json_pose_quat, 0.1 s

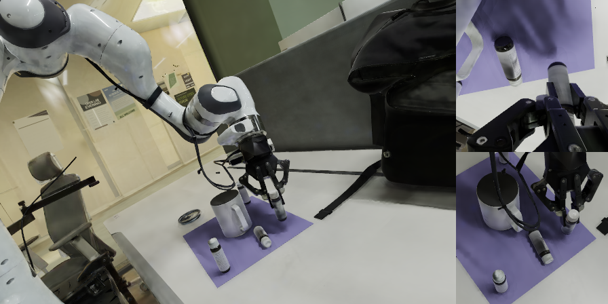R 544 -163 73, -29 -41 -87, 85 -53 -3, 22. Camera 174 -697 364, 48 85 -20, 76 -52 -38
{"arm": {"position": [0.544, -0.163, 0.073], "rotation": [0.113, 0.841, 0.474, -0.233], "gripper": 0.022}}

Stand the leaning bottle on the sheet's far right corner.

{"arm": {"position": [0.556, -0.172, 0.062], "rotation": [0.145, 0.838, 0.452, -0.268], "gripper": 0.000}}
